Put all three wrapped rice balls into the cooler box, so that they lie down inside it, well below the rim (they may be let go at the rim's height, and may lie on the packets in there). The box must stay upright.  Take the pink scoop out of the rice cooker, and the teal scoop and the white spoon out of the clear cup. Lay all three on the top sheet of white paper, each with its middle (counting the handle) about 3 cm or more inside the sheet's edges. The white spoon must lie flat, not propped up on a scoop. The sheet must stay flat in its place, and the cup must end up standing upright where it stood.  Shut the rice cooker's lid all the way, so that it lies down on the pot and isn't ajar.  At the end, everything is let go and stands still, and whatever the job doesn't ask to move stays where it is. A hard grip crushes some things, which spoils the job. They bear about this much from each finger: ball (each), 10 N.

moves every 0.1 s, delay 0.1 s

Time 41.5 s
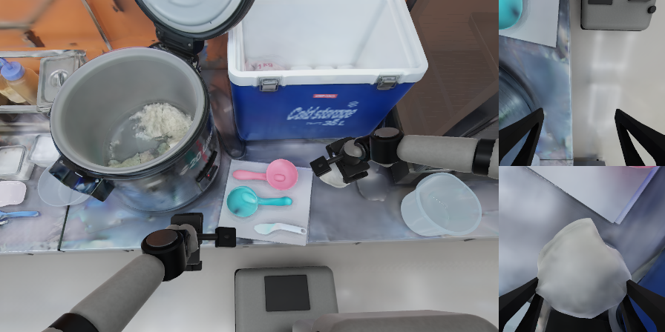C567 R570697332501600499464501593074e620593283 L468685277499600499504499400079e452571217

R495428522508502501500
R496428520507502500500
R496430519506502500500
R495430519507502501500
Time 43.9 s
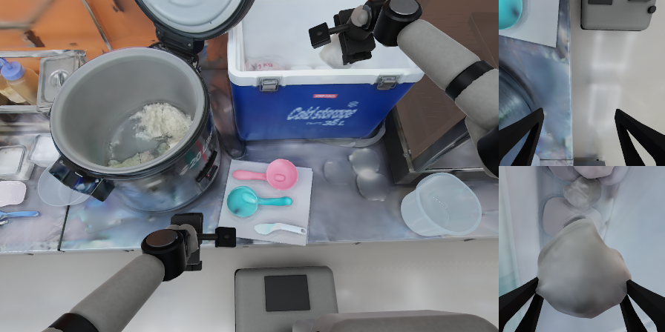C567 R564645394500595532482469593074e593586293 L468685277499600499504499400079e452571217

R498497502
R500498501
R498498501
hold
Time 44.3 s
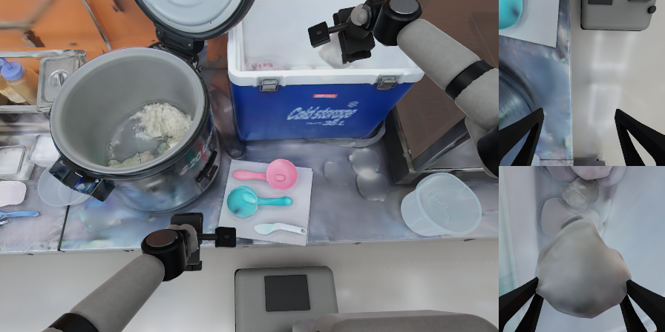C567 R563644395500595533481468593074e593586293 L468685277499600499504499400079e452571217

hold
hold
hold
hold
R501500500500500500514
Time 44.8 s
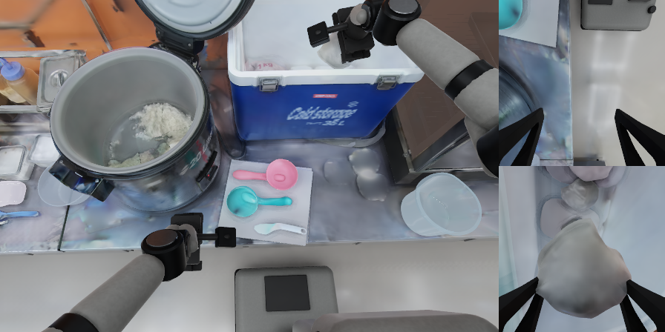C567 R563644395500594533481468593074e593586293 L468685277499600499504499400079e452571217

R501500500500500500510
R493490495499504511500
R485481489498509523500
R485475487498512528500
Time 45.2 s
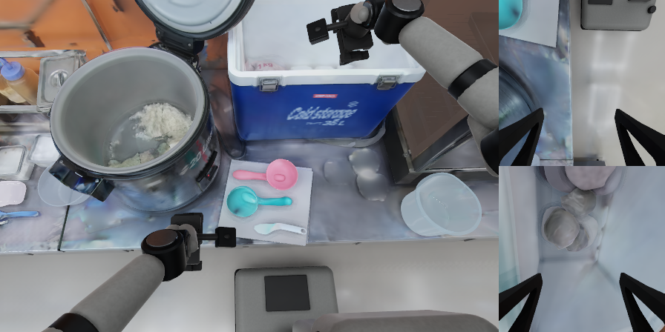C567 R559641394490594532486467593084e595585293 L468685277499600499504499400079e452571217

R490476487497512527500
R489480486496512527500
R486481485497512528500
R485489483496512528500
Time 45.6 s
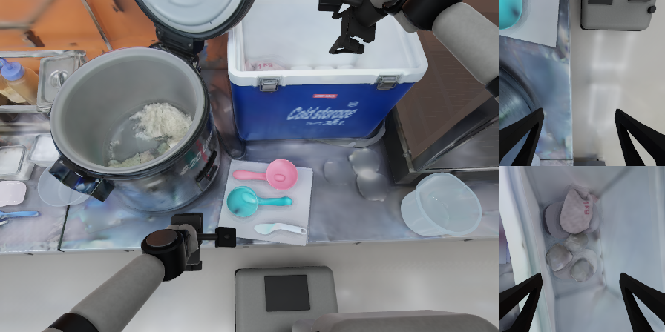C567 R551627389459584534514469594084e607584290 L468685277499600499504499400079e452571217

R486491483495512528500
R484491486495511528493
R481492488495511528493
R480494493494511527500
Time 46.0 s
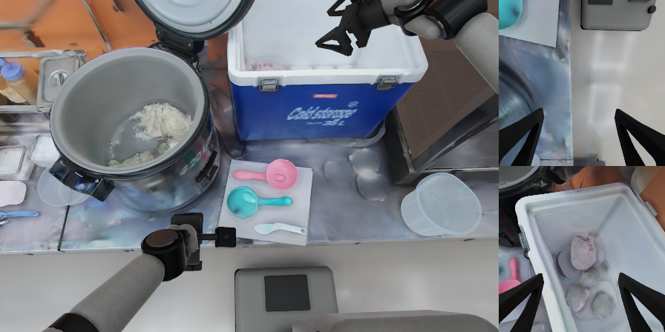C567 R542618384433562540539483591079e617591288 L468685277499600499504499400079e452571217

R478495496494510527500
R476493503495510528495e496546505
R471492505495509529495e488549506
R467493506495508530500
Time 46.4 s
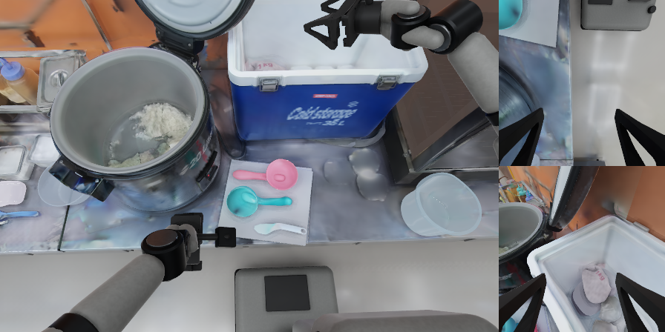C567 R535611385421536550556506583074e618605289 L468685277499600499504499400079e452571217

R468493508495508529500
R469491511496509530493
R469490512497509530493
R472497514496508528500
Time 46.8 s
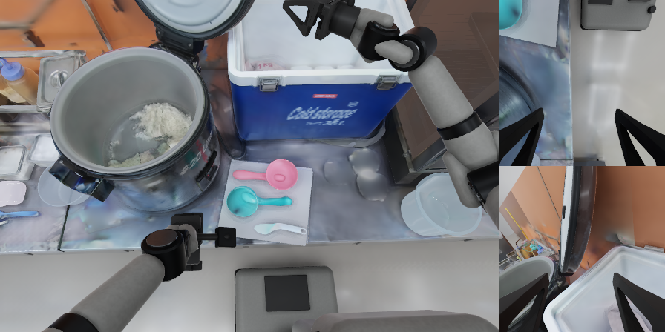C567 R523604390420504560558533574068e608621291 L468685277499600499504499400079e452571217

R475501516495508526500
R485502509496504516500
R491502500498500506500
R499504499
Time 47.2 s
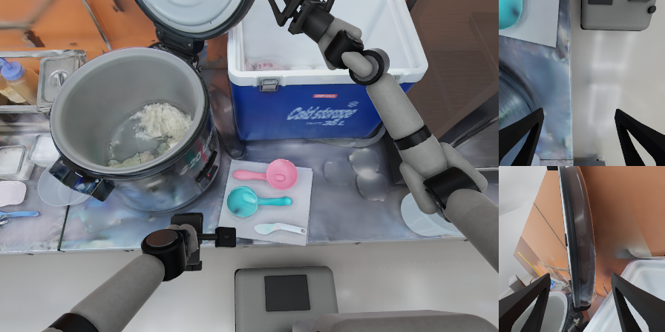C567 R515603394427486568553552567066e596629292 L468685277499600499504499400079e452571217

R500503499
R500503499
R500502499
R499502499
R499502499
R499502499
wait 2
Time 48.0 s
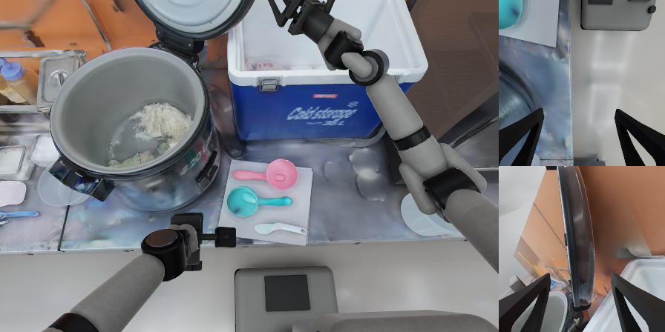C567 R515604394428486568553553567066e596630292 L468685277499600499504499400079e452571217

hold
R489497508502500499500
R479494516503500498500
R472494520503499498500
R468483518504498499500
